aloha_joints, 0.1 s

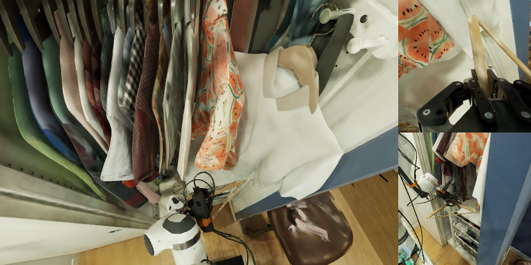R joints 16 -7 -6 -157 -88 128 -1, 437 -78 176, 41 -72 -56, -88 -15 -46, 22. Camera 298 13 1036, 47 -10 -88, -20 -98 1
[0.287, -0.119, -0.106, -2.740, -1.538, 2.237, -0.019, 0.25]

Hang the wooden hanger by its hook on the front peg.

[0.315, -0.214, -0.044, -2.792, -1.472, 1.997, 0.120, 0.00]
